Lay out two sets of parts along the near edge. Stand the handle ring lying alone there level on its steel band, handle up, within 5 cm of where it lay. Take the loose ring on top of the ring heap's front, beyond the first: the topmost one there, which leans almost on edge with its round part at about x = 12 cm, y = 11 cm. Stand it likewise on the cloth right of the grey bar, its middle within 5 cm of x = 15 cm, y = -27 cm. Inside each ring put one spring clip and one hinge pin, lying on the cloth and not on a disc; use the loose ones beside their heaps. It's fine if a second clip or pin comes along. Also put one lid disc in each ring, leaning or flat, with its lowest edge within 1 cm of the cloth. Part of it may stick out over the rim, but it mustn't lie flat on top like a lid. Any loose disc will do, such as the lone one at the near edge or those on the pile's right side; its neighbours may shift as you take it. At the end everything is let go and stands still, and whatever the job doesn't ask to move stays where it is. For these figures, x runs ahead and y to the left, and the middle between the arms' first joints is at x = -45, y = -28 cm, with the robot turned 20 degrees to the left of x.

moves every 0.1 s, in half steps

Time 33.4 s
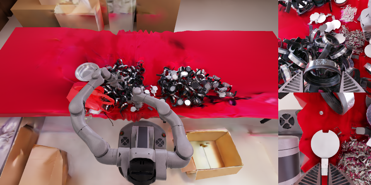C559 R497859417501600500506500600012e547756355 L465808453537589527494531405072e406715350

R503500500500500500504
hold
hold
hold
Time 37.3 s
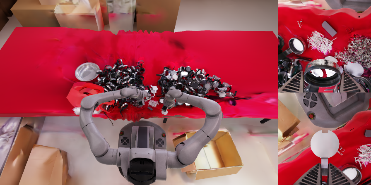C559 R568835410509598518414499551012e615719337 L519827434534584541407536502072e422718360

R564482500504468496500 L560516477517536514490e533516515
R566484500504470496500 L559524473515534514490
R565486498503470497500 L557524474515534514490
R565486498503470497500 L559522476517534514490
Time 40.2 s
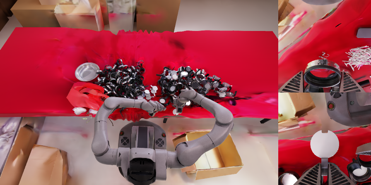C559 R587831410506597525402501520012e624719324 L556849421540580544424502565072e455730366

hold
hold
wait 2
L499518501501500501490
L499538501504500501490
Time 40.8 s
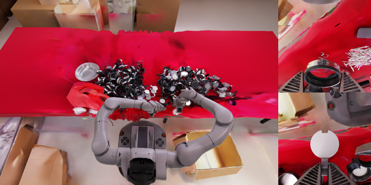C559 R587831410506597525402501520012e624719324 L556852422540580546424501565072e455731366

L500542497
L500538494
L500526497
L500520497
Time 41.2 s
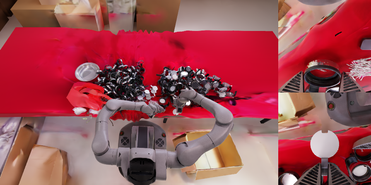C559 R587831410506597525402501520012e624719324 L556858422539579546424501564072e457736366

L501510499500500500515
L501504499500500500515
L501500499500500500511
hold
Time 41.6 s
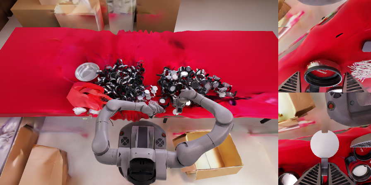C559 R587831410506597525402501520012e624719324 L556859421540579546424501565085e457736366

hold
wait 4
L493478490
L483456481
L473446485497492494460
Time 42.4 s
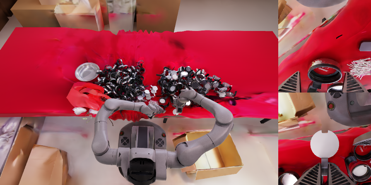C559 R587831410506597525402501520012e624719324 L554854418540580546423501564075e453734366

L467448491494482492460
L466468501490474488460
L471486511488470483460e450522497
L471500513485468483469e455534496
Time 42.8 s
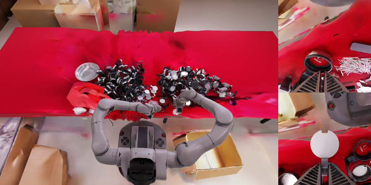C559 R587831410506597525402501520012e624719324 L548848419539579548414513549002e443734366

L470510508484468485495
L472510509485470483500
L473508511485470483500
L472508512485468483500
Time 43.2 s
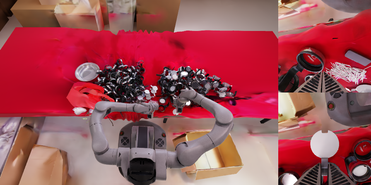C559 R587831410506597525402501520012e624719324 L543849421537579548408527527000e437740365

L473508511485468483500
L472510509485468483500
L473508511485468483500
R481500515 L473508511485468483500
